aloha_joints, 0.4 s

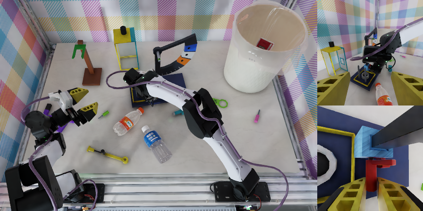R joints 46 141 120 -58 36 26, 428 -4 46, 52 -30 -80, 16 -89 44, 14. L joints 20 66 15 66 73 -14, 277 237 240, 61 -79 7, -79 -61 1, 63. Camera -166 -6 948, 50 1 -87, -1 -100 -1
[0.352, 1.149, 0.263, 1.147, 1.268, -0.251, 0.67, 0.806, 2.462, 2.093, -1.019, 0.625, 0.459, 0.15]

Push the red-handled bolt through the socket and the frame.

[0.352, 1.149, 0.263, 1.147, 1.268, -0.251, 0.68, 0.817, 2.430, 1.996, -0.906, 0.673, 0.461, 0.00]
